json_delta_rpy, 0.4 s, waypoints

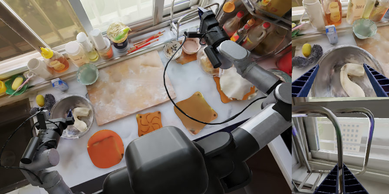R 598 -481 318, 97 -5 -23, 23 5 97, 9. L 435 323 164, 77 -22 -60, -25 -97 2, 103. Camera 132 -9 1065, 22 -10 -97, -39 -92 0

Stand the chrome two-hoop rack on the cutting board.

{"right": {"position": {"x": -31.5, "y": 154.9, "z": -60.0}, "rotation": {"roll": -0.8, "pitch": 1.6, "yaw": 17.9}, "grip": 0.00}}
